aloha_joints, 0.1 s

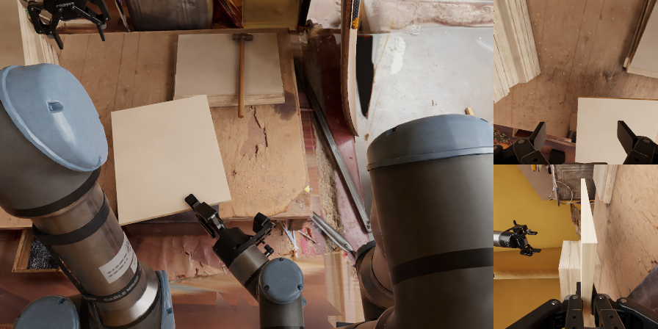R joints 6 -103 -149 -107 -41 270, 295 117 118, 68 73 0, -1 0 -100, 12. L joints -69 -108 -73 -101 90 0, 578 383 292, -19 -7 -98, 36 -93 0, 87. Camera -23 -24 909, 47 3 -88, 8 -100 1
[-1.206, -1.889, -1.275, -1.755, 1.571, -0.005, 1.00, 0.099, -1.803, -2.609, -1.872, -0.722, 4.712, 0.13]

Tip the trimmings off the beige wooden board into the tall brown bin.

[-1.206, -1.889, -1.275, -1.755, 1.571, -0.005, 1.00, 0.343, -2.102, -2.415, -1.767, -0.286, 4.713, 0.00]
